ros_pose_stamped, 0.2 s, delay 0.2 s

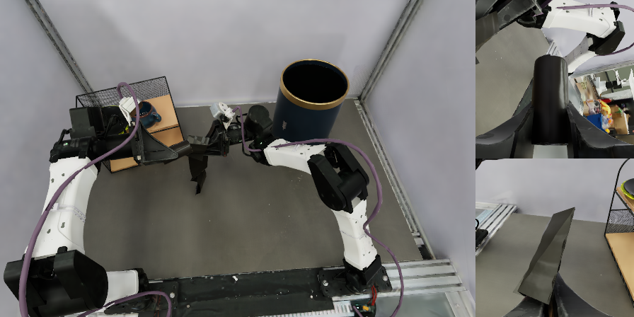R 343 128 236, -27 96 10, 96 28 -4, 3. L 272 173 332, 22 -97 -14, -43 -22 87, 27. Camera -98 39 858, 55 -4 -84, -7 -100 0
right_pose: {position: {x: 0.3426, y: 0.1280, z: 0.2358}, orientation: {x: -0.416, y: -0.527, z: -0.435, w: 0.600}}
right_gripper: {position: 0.0030}
left_pose: {position: {x: 0.2718, y: 0.1727, z: 0.3322}, orientation: {x: 0.747, y: -0.100, z: 0.231, w: 0.615}}
left_gripper: {position: 0.0271}

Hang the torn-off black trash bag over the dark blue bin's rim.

right_pose: {position: {x: 0.3649, y: 0.0779, z: 0.2908}, orientation: {x: -0.495, y: -0.498, z: -0.486, w: 0.521}}
right_gripper: {position: 0.0000}
left_pose: {position: {x: 0.2911, y: 0.2088, z: 0.2930}, orientation: {x: 0.775, y: -0.086, z: 0.391, w: 0.489}}
left_gripper: {position: 0.0000}
